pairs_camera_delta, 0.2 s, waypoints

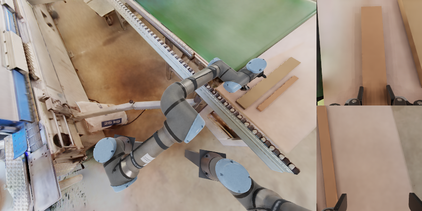R 859 21 490, 37 18 91, 43 84 -34, 87. L 607 -149 793, 38 17 91, 46 82 -34, 35. Camera 773, -8 -35 -94

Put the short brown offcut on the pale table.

R: position x=+0 y=+1 z=+0 rotation rx=+0.4 ry=+0.3 rz=-0.1 grip=+1 | L: position x=+3 y=+6 z=+11 rotation rx=-0.1 ry=-0.2 rz=+0.0 grip=-22
